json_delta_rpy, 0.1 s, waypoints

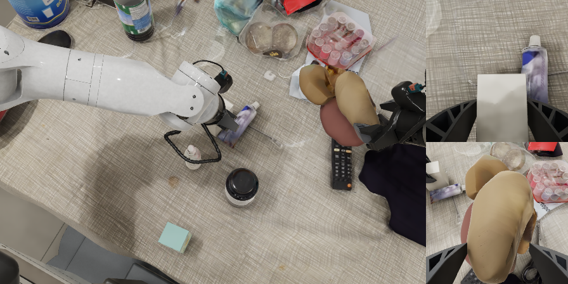R 545 -310 193, 25 51 -82, 89 -45 0, 67. L 472 -14 50, 34 -6 -94, -18 -98 0, 54. Camera 137 -177 951, 28 15 -95, 46 -89 0

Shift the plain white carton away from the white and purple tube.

{"right": {"position": {"x": 0.1, "y": 0.2, "z": 0.0}, "rotation": {"roll": 0.0, "pitch": 0.0, "yaw": 0.1}, "grip": 0.29}, "left": {"position": {"x": -0.3, "y": 0.2, "z": -0.1}, "rotation": {"roll": 0.0, "pitch": 0.2, "yaw": 0.5}, "grip": 0.48}}
